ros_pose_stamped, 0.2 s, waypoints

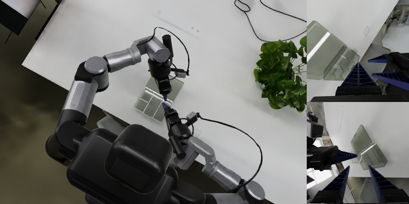R 295 0 154, 51 55 -66, -46 -48 -75, 61. L 340 21 133, -42 -47 -78, -53 -57 63, 1. Camera 108 -56 1491, 14 9 -99, 48 -88 -1
right_pose: {position: {x: 0.2949, y: 0.0003, z: 0.1536}, orientation: {x: -0.847, y: 0.336, z: -0.147, w: 0.384}}
right_gripper: {position: 0.0612}
left_pose: {position: {x: 0.3397, y: 0.0214, z: 0.1329}, orientation: {x: 0.878, y: -0.345, z: -0.117, w: 0.312}}
left_gripper: {position: 0.0008}

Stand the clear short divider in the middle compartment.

right_pose: {position: {x: 0.2830, y: -0.0222, z: 0.1633}, orientation: {x: -0.845, y: 0.369, z: -0.139, w: 0.362}}
right_gripper: {position: 0.0623}
left_pose: {position: {x: 0.3365, y: 0.0234, z: 0.1332}, orientation: {x: 0.872, y: -0.372, z: -0.109, w: 0.299}}
left_gripper: {position: 0.0000}
